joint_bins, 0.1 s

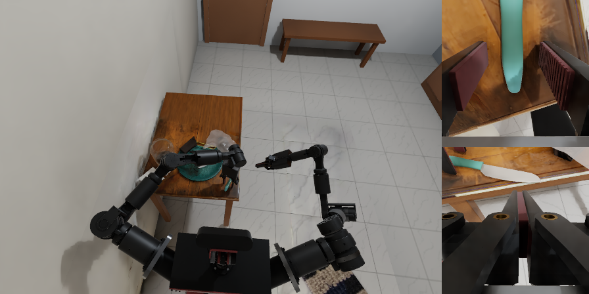R joints -74 65 114 -100 75 99 -51, 519 -191 115, 13 66 -74, 98 -20 -1, 0. L joints -11 95 14 -43 -118 76 -45, 427 -19 21, -8 3 -100, -39 -92 1, 48. Camera -161 13 1338, 55 2 -84, 7 -100 2

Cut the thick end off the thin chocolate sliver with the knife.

128 128 128 128 128 128 128 0 129 127 128 127 129 126 128 139
